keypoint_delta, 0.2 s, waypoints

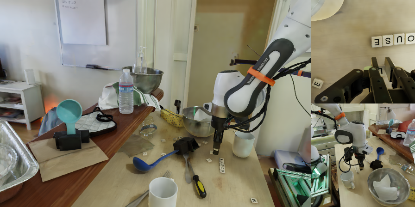R 281 471 729, 0 100 -1, -38 0 -93, 18. Camera 514, 1 34 94, 100 -4 0

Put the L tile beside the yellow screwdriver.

R478494412495499493504499510
